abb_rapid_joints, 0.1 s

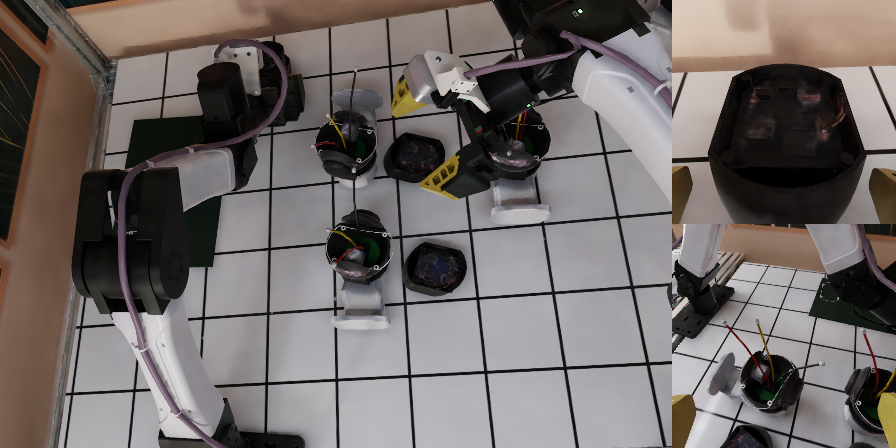R joints 29 124 126 -73 -64 -70, 331 47 256, -31 85 -42, 94 35 0, 92. L joints 1 123 68 24 -2 -1, 562 319 52, 86 5 -51, 5 -100 -1, 87. Camera -10 -20 877, 36 22 -91, 8 -98 -20
T_ROB_R: MoveAbsJ [29.4,124.4,125.7,-73.4,-63.8,-70.4], vmax, fine, tool0;
T_ROB_R: g_MoveTo 92.3;
T_ROB_L: MoveAbsJ [1.3,122.5,68.3,23.8,-2.1,-1.1], vmax, fine, tool0;
T_ROB_L: g_MoveTo 87.4;

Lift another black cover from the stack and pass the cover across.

T_ROB_R: MoveAbsJ [29.3,123.9,124.8,-72.6,-63.6,-70.3], vmax, fine, tool0;
T_ROB_R: g_MoveTo 93.0;
T_ROB_L: MoveAbsJ [1.0,123.8,70.3,23.4,-2.1,-1.6], vmax, fine, tool0;
T_ROB_L: g_MoveTo 88.3;
